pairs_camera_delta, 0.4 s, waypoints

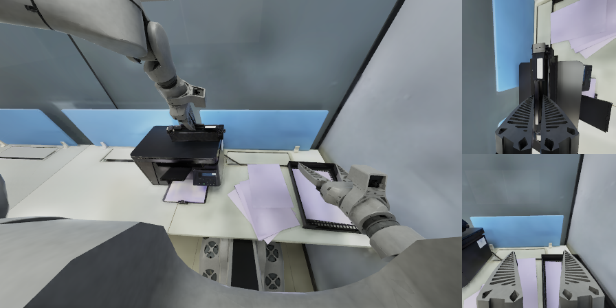R 322 47 494, 7 -41 91, 100 3 -7, 119. L -171 -127 606, 3 34 94, -1 94 -34, 18. Base. Head 3 45. Camera 688, -3 -71 -70

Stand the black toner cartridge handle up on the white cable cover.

R: position x=+0 y=+0 z=+0 | L: position x=+0 y=+0 z=+0 rotation rx=-0.1 ry=+0.0 rz=+0.0 grip=-18 | base forward=-1 left=+0 turn_left=-2.2
